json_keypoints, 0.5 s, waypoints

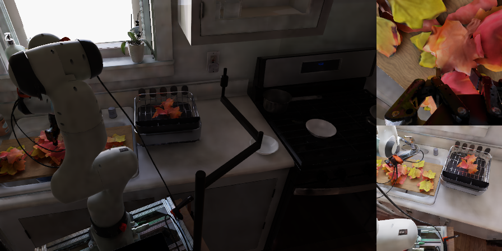R 484 104 95, 4 18 -98, -71 70 10, 54. Camera -635 10 936, 71 -35 -61, -44 -90 1
{"arm": {"points": [479.9, 81.8, 213.2, 510.5, 78.1, 91.5, 458.5, 129.8, 99.2]}}

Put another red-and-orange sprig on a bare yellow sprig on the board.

{"arm": {"points": [482.9, 83.4, 215.0, 519.2, 76.3, 92.7, 456.6, 137.1, 102.1]}}
